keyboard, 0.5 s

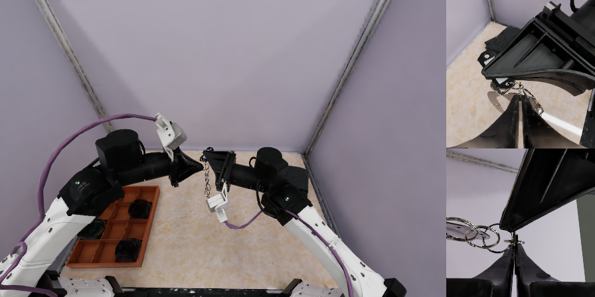R -40 392 358, -96 1 29, -8 -98 -21, 4. L -58 394 324, 88 16 44, 44 0 -90, 2. Camera 857, 1 71 70, 100 -2 0

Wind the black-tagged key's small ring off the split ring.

R> a1 w1 q6 x4 L> r5 w1 i1 q1 l2 x2
